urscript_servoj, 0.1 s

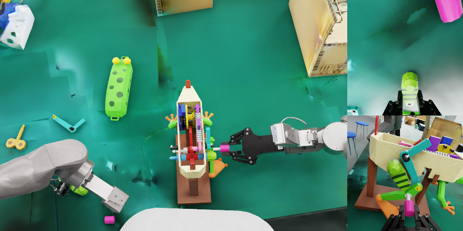R joints 65 50 -110 -69 57 -47 43, 412 -98 82, 6 97 -25, 97 0 23, 17. L joints -97 53 133 -112 11 36 -61, 367 310 23, 16 30 -94, -87 49 1, 24. Camera 7 -6 1010, 48 3 -88, -4 -100 -6
servoj([1.1275, 0.8672, -1.9228, -1.2066, 0.9952, -0.8257, 0.7478]) # right
rq_move(194) # right
servoj([-1.6971, 0.9163, 2.3157, -1.9622, 0.1959, 0.6358, -1.0595]) # left
rq_move(166) # left

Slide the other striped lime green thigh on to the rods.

rq_move(254) # right
servoj([-1.7819, 1.0223, 2.2729, -2.0157, 0.1363, 0.5195, -1.0568]) # left
rq_move(212) # left
